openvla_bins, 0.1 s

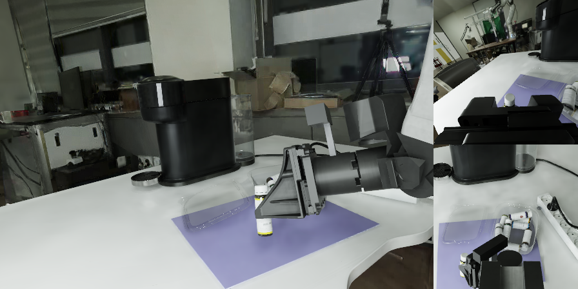R 76 107 458, -88 19 43, 43 -1 90, 20. Camera 294, -9 -97 -22

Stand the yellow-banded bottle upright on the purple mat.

129 131 129 137 119 127 31
